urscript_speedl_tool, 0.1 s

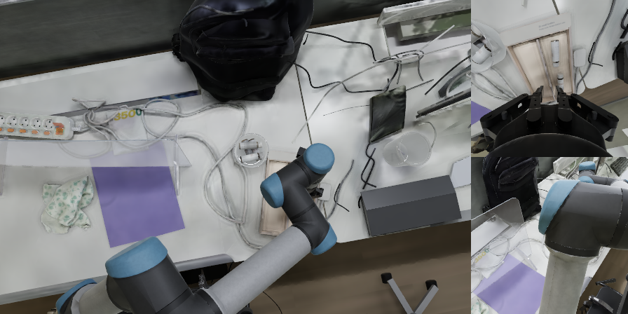R 192 1244 18, -6 96 -29, 94 -5 -35, 28. Camera 1370, 0 99 10, 100 0 0

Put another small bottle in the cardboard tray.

speedl(in_tool([0.042, -0.264, -0.070, 0.16, 0.35, 1.21]), a=5)
rq_move(173)
